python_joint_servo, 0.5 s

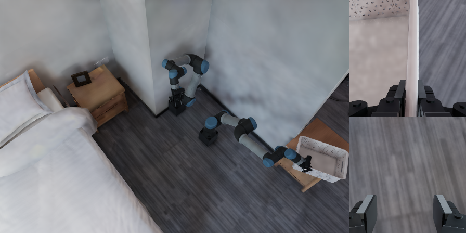R joints -169 -117 84 -77 -65 -65, 257 39 734, 22 47 -85, 97 -22 13, 45. L joints -97 -44 23 -111 -59 -19, -151 1161 671, -44 64 -64, 88 46 -14, 6. Camera 1203 1055 2947, -33 -37 -87, -75 66 0
right.servo_j([-2.955, -2.041, 1.470, -1.339, -1.138, -1.126])
right.gripper.move(0.045)
left.servo_j([-1.694, -0.771, 0.395, -1.935, -1.037, -0.325])
left.gripper.move(0.006)

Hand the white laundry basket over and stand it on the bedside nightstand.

left.servo_j([-1.810, -0.868, 0.502, -1.900, -1.143, -0.189])
left.gripper.move(0.000)
